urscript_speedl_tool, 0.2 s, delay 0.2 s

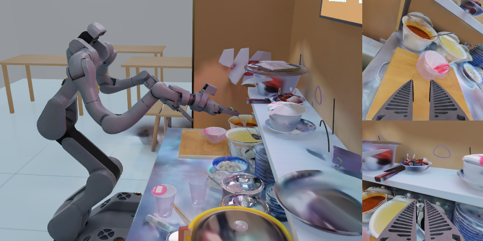R 265 551 1616, 90 36 26, 28 0 -96, 16. L 60 727 2009, 72 61 -34, -6 -44 -90, 41. Camera 849, 0 34 94, 100 0 0

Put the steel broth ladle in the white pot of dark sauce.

speedl(in_tool([-0.224, 0.020, 0.094, -0.03, 0.05, 0.01]), a=5) # right
rq_move(255) # right
speedl(in_tool([0.000, 0.000, 0.000, 0.00, 0.00, 0.00]), a=5) # left
rq_move(165) # left
